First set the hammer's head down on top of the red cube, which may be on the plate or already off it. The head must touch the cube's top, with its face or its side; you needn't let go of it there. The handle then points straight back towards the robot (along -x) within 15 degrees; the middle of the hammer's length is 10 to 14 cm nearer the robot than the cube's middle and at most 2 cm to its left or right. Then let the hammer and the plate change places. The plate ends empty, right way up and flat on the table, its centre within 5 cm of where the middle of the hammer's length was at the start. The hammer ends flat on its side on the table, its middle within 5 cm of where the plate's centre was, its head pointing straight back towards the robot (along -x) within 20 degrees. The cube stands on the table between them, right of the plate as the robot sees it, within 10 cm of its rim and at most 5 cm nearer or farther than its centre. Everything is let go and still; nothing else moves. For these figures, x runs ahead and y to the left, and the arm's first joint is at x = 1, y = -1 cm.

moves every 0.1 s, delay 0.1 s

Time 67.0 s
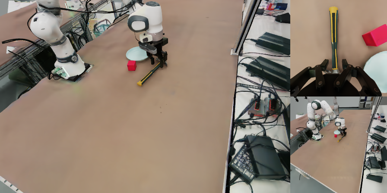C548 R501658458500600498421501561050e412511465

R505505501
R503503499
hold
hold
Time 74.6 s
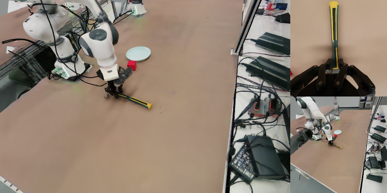C548 R443658399498600503452501412025e390499444

R512503486497500498490
R511502487497500498490
R511502487497500498490
R509502489
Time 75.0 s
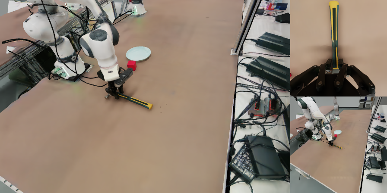C548 R444659398499600502452501412025e391499444

R506502492
R503502496
hold
hold
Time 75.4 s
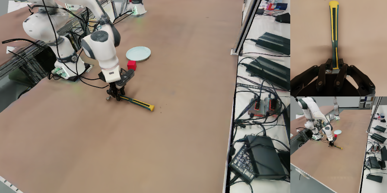C548 R446660395500600500452500412025e393500443

R499498501
R499498501
R499498501
R499498501
R499498501
R499498501
R499498501
R499498501
R499498501
R499498501
R499498501
R499499501
R499499501
R498500502
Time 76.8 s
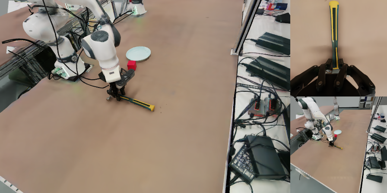C548 R447659395500600500452500412025e393500443

R498500501
hold
hold
R500500500500500500520
R500499500500500500520
